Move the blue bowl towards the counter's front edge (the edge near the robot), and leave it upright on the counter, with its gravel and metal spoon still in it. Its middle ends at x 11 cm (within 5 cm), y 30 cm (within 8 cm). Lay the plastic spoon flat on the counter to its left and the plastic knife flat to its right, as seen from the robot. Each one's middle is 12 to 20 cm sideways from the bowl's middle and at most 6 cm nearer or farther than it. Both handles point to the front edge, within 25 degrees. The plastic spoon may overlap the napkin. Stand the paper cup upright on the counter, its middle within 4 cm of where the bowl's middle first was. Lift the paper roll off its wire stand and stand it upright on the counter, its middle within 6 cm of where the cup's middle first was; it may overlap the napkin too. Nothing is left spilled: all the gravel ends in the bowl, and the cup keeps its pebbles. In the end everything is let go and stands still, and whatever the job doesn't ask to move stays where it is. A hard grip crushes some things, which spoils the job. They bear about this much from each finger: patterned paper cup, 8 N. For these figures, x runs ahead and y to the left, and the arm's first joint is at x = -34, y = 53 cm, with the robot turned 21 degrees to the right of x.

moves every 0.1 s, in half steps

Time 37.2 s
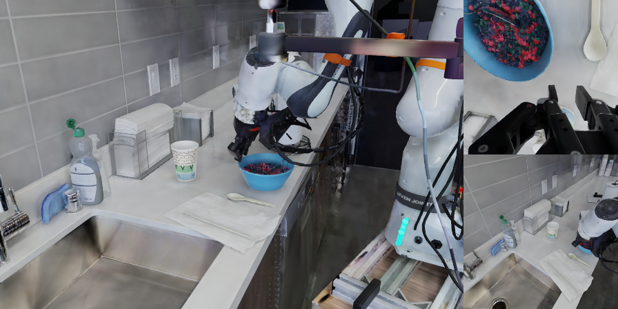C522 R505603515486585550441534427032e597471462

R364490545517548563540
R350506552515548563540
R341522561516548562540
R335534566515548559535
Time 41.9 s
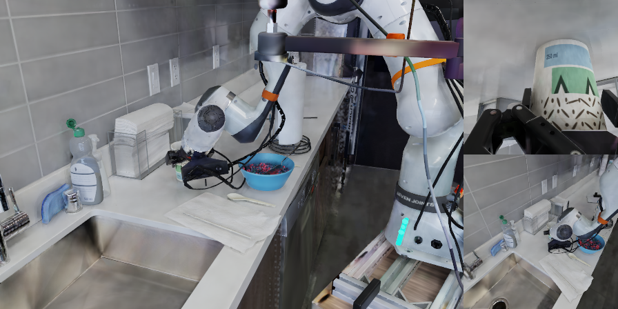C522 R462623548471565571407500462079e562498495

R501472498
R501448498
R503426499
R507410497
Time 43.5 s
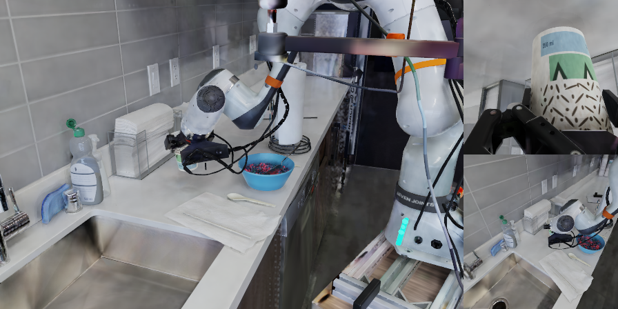C522 R462610548472564571407500463079e567491491

R496504502
R496504502
R496504499
R496504499
R496504499
R494504501
R494504501
R494504501
R517504514500504500500
R538504526500508500500
R570504543499514502500
R597502557499518502500
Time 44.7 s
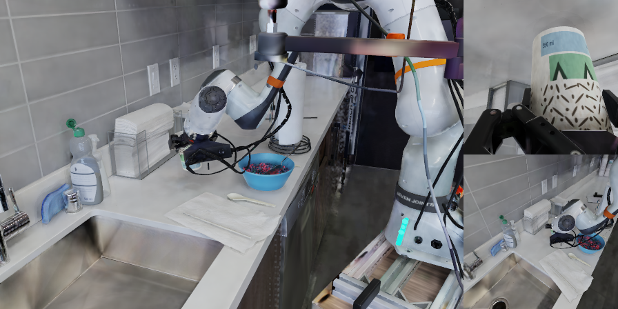C522 R467612552475564572406502466079e568491492

R617496563499522502500
R625488565499522504500
R628482561501522506500
R627480559500522507500
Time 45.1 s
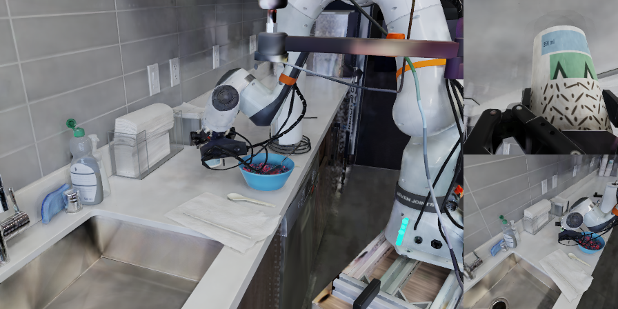C522 R484613564485565575403503478079e572488494

R622482552500520507500
R616484551500518507500
R593498538500512507500
R571512527500508507500
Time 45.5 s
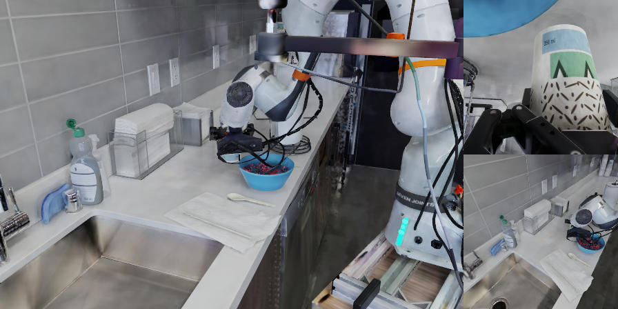C522 R500613572493564576401503488079e577486494

R542528510500504507500
R520540499500500507500
R506544492500498507500
R501546491500498507500
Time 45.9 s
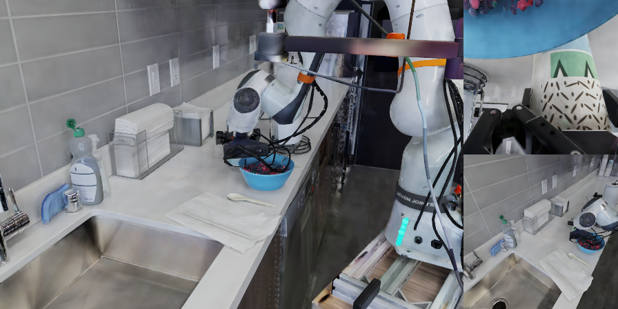C522 R504618573493565576401503489079e577487495

R499534494501500506500
R497520501
R494510501
R493504503503498507500
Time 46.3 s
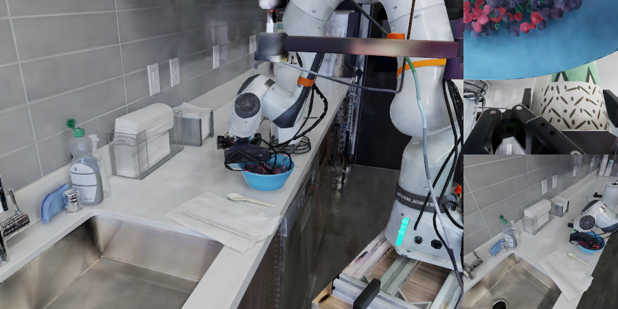C522 R504621572494565576401502490079e576488496

R493504503503498507500
R493504503501498506500
R496504502
R497504501
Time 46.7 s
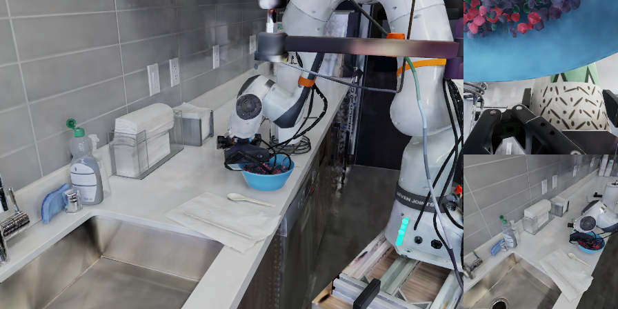C522 R504621572492564576401501489079e576488496

R496502499
R496502499
hold
hold
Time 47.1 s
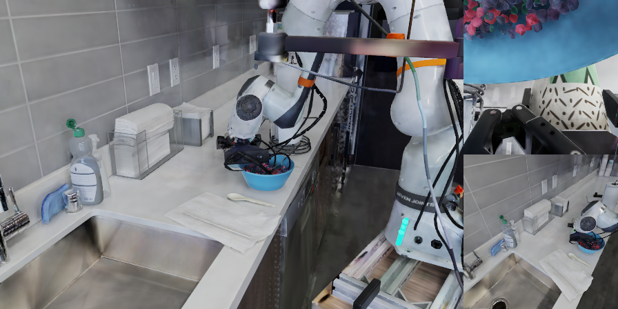C522 R504621572492564576401500489079e575488496

hold
hold
hold
hold
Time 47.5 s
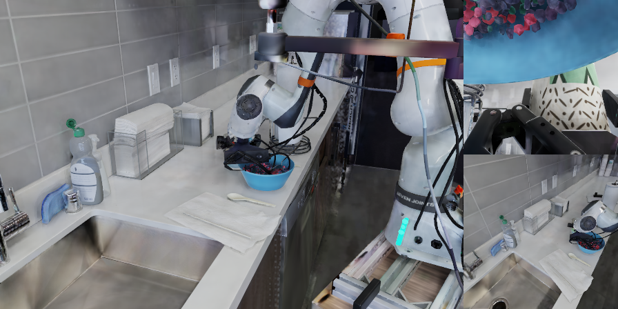C522 R503621572491565576401500489079e575488496

hold
R500500500501500498510
R500500500501500498510
R500500500501500498507
hold
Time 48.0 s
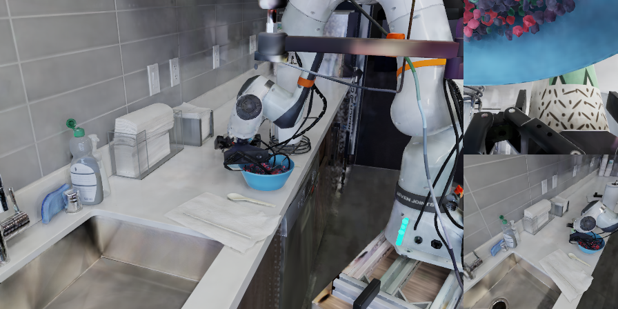C522 R503621572491565576401500489089e575488496

R506492492
R510484485
R514476476
R520468468
R524450451
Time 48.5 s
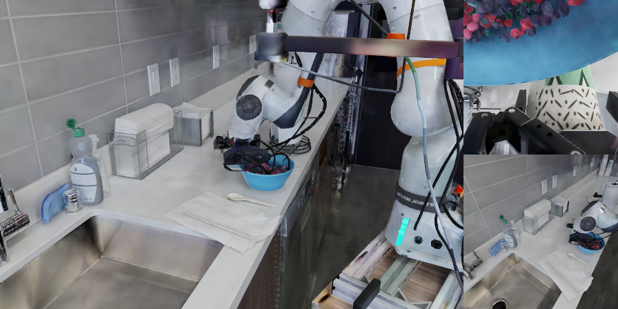C522 R503621570490565576401500488089e576487495

R527436436
R532412411
R538396392502502497500
R557378410509486462500
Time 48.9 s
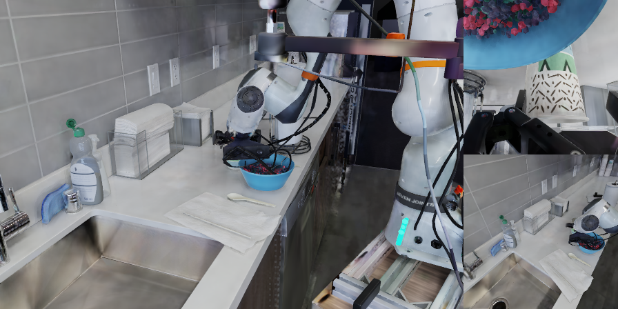C522 R502612560490565575401500487089e580482487

R578368437516470431500
R593376481523458404500
R600390510526452389500
R598408527525452383500
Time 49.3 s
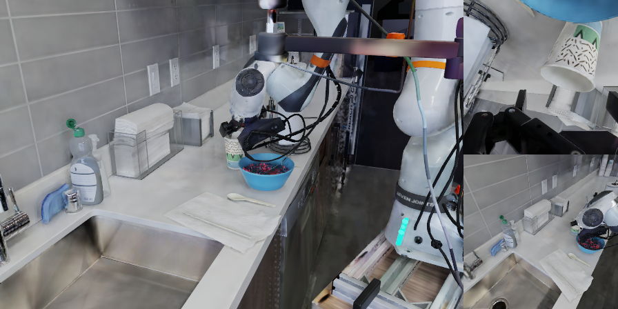C522 R510596558499559581415542469089e588475476

R595420531524452381500
R590428535520454380500
R587428536516456378500
R587428543513458375500
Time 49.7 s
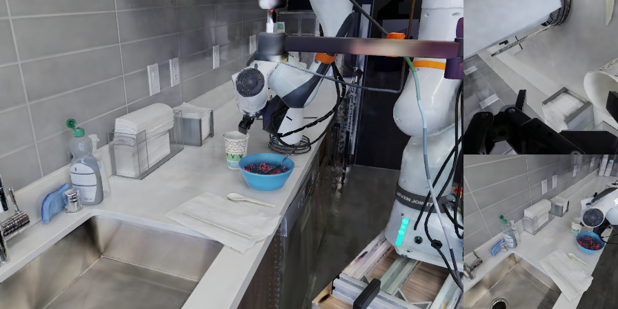C522 R519587565509547588462583459089e591473472

R588428549510460376500
R589430554509462375500
R588432559507466374500
R587436560504472371500
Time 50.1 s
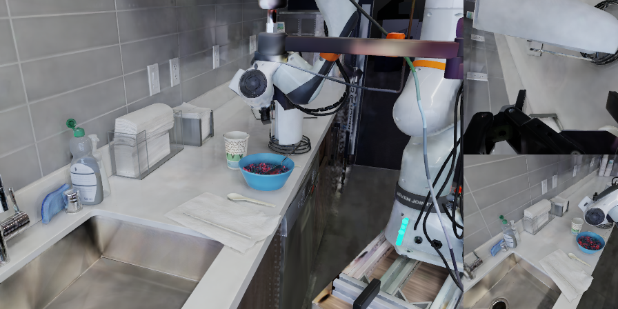C522 R529578574517535592526589461089e593473471

R584440561502476370500
R582444561502480370500
R579448562499482371500
R576456562500484374500
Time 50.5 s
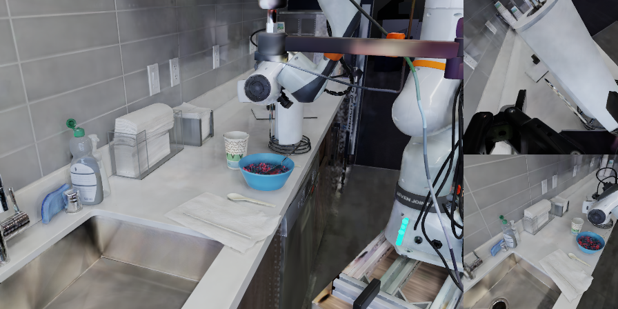C522 R539570583524521595578555469089e593473473

R573460563499486375500
R563468553499488395500
R555474543500492415500
R540482523501496445500
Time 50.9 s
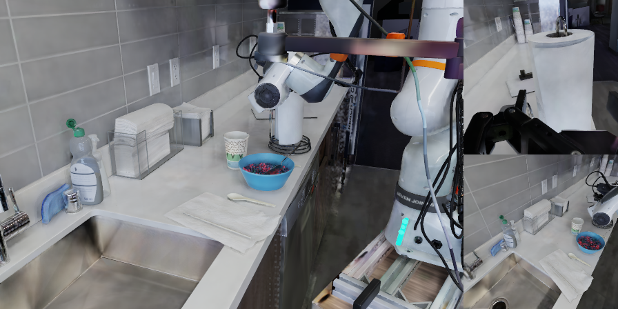C522 R546566592524509597596510475089e593474475

R528488509502500470500
R518492498501500484500
R515492496502502489500
R515492496503502492500
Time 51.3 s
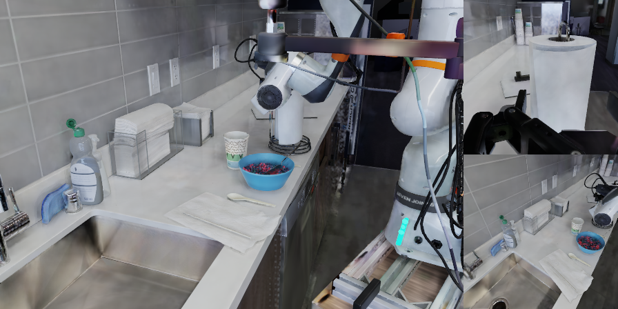C522 R547565593524507597597502476089e593474476

R515492496502502494500
R513494495
R509494497
R507494497
